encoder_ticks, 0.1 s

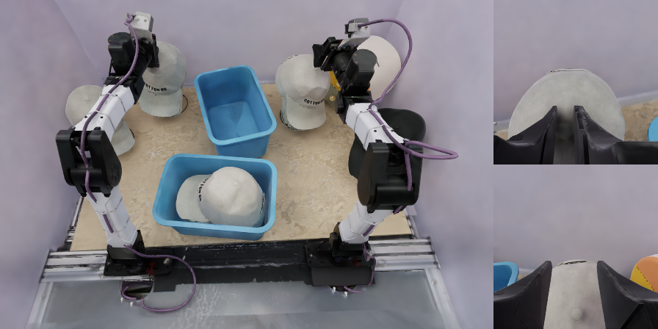R joints -2 95 72 32 -14 10, 537 -276 357, 97 20 15, 22 -97 -13, 46. L joints -4 112 98 8 4 8, 612 253 314, 98 -15 -11, -16 -98 -13, 16. Camera -171 -28 893, 50 -1 -87, -4 -100 -1
2025,3126,2870,2415,1887,2161,46,2004,3322,3168,2142,2097,2141,16

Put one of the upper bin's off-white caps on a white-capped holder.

2025,3126,2870,2415,1887,2161,46,2012,3364,3160,2210,2083,2130,0
